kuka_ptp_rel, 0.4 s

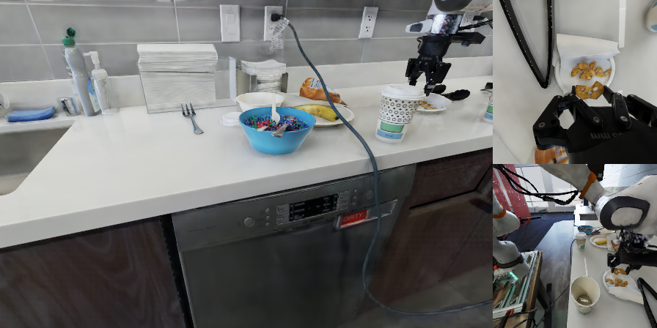R joints -42 23 19 -110 -9 132 -84, 571 -255 59, 1 1 -100, -91 42 0, 63. Camera 197 662 248, 73 -46 -50, -54 -84 0

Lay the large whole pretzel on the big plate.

PTP_REL {A1 0.01, A2 0.01, A3 -0.04, A4 0.11, A5 0.02, A6 -0.12, A7 -0.05}
GRIP(62.4)
